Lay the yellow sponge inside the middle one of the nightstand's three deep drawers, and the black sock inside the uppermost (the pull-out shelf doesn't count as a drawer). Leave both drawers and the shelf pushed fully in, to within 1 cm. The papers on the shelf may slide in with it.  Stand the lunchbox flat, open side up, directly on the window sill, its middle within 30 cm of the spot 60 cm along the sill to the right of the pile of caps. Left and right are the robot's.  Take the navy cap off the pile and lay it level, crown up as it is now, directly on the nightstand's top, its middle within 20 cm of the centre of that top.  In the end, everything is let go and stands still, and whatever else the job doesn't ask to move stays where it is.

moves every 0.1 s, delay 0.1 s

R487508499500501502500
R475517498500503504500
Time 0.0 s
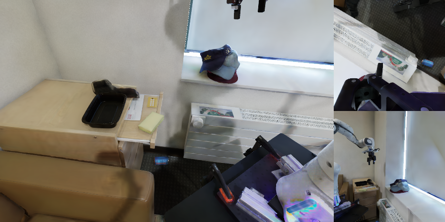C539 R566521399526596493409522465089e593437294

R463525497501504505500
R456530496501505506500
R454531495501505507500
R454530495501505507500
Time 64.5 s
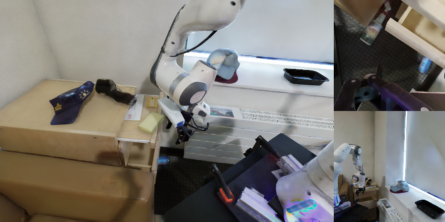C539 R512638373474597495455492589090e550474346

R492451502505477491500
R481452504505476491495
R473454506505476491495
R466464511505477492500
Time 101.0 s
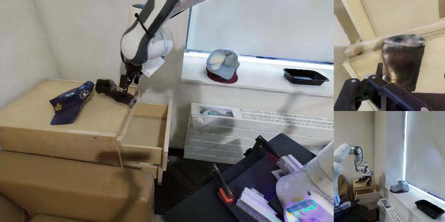C539 R461605416480597513459504409090e547476346

R474508512496498501500
R476507510496498501500
R479506507497498501500
R481505504497498501500
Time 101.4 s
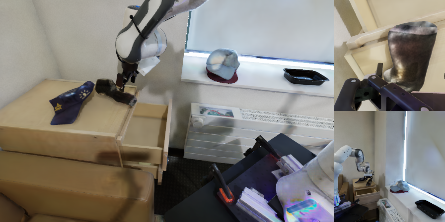C539 R456606421480597513459503409090e545481348

R483504501497498501500
R484504500496498501500
R485503499496498501500
R485503499497499501500
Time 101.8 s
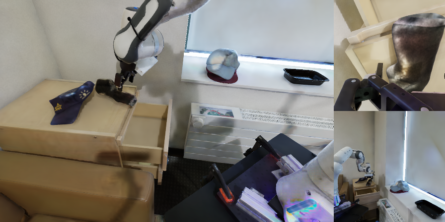C539 R453608425479597513460503409090e544486350

R487502497497499501500
R489501495497499501500
R490501493496498500500
R492500492496498500500
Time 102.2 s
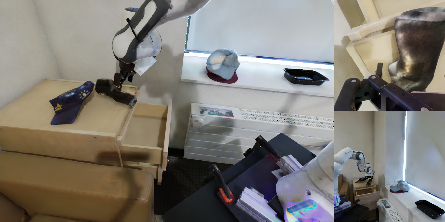C539 R452609426478597513459503409090e543488351

R492499491496498500500
R492499491497498501500
R493499492
R496500494
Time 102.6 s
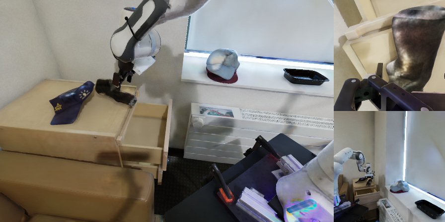C539 R450609425478597511460501408090e543489351

R499501497
hold
hold
hold
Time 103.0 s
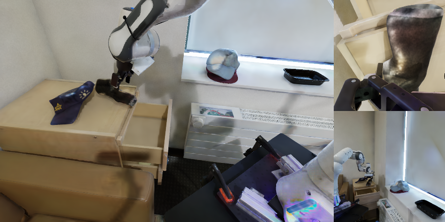C539 R449609424478597510461500408090e542489350

hold
hold
hold
hold
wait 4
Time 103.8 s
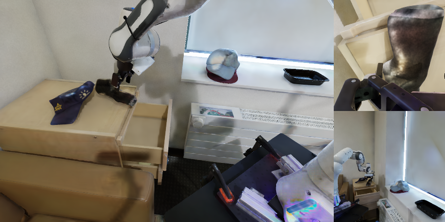C539 R450609424478597510461500408090e542489351

hold
R500508499500499500500
R500516497500498500500
R499523496500497500500
R498528497500496500500
R495527499501497501500
R493524501501497501500
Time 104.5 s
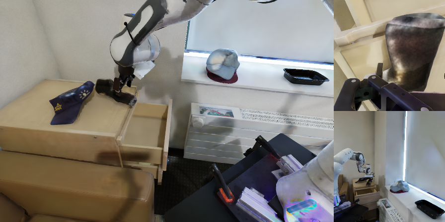C539 R451615423479597508464499407090e542492351

R491521503
R489518503
R488517504
R488518503
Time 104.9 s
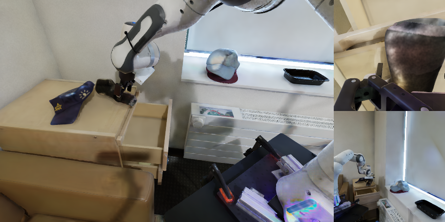C539 R451621423479598507465499406090e541497352

R489513503
R491508502
R492504502
R493501502
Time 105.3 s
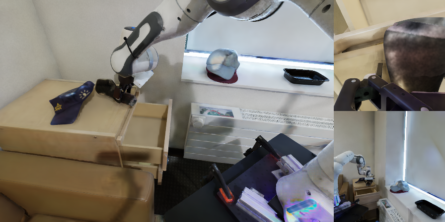C539 R449625423479597507465499406090e540501353

R494500502502500501460
R495500501502500501460
R496501501502500501460
R498502500501500501460
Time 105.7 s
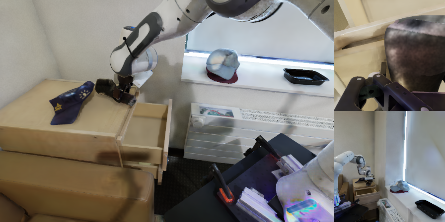C539 R448624423478597507465499406081e540501353

R499503500501500500460
R500503500501500500460
R501502500501500500460
R501502500
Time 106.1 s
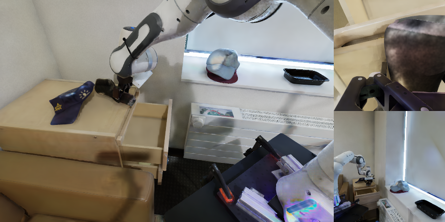C539 R448624424477597508466500406079e539501353

R501502499
R502502499
R502502499
R502490499
R502477499
R502454498
R503431498
